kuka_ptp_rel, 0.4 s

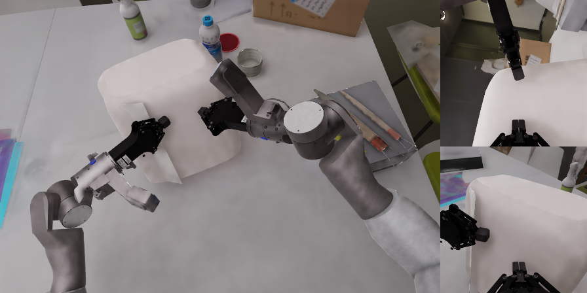R joints 41 25 -38 -99 34 49 20, 533 40 266, 50 75 -44, 83 -56 -1, 0. L joints -9 19 -2 -96 42 -44 -32, 522 124 263, 63 -77 -1, -14 -10 -98, 0. Camera 149 -24 854, 45 5 -89, -7 -99 -9

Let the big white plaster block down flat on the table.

R: PTP_REL {A1 1.70, A2 -0.85, A3 -0.41, A4 2.10, A5 -0.12, A6 -0.13, A7 0.62}
